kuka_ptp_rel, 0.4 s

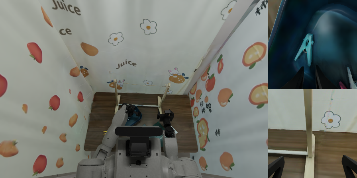R joints 31 -4 -2 126 -3 -26 1, 450 -234 159, 94 2 -34, 3 -100 1, 89. L joints 3 11 -24 -102 -72 0 85, 481 47 37, 18 -24 -96, -88 40 -26, 18. Camera 45 13 1304, 47 2 -88, 2 -100 -1

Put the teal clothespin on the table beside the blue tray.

R: GRIP(88.8)
L: PTP_REL {A1 1.19, A2 1.19, A3 -2.22, A4 1.80, A5 1.16, A6 1.80, A7 -1.16}
L: GRIP(18.2)
